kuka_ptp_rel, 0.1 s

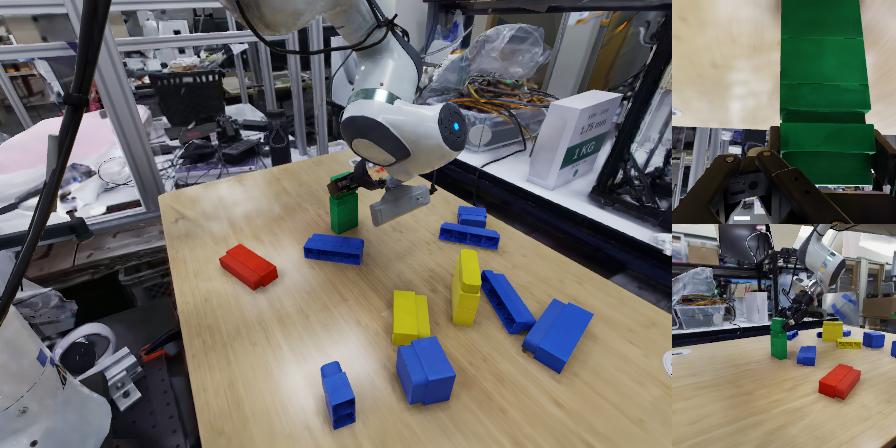R joints -8 29 8 -110 60 119 -133, 600 172 117, -1 80 -60, -100 -1 1, 63. Camera 214 -398 474, 44 71 -55, 83 -55 -4

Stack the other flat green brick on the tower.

PTP_REL {A1 -0.01, A2 0.25, A3 0.02, A4 0.10, A5 0.03, A6 0.09, A7 -0.14}
GRIP(23.7)
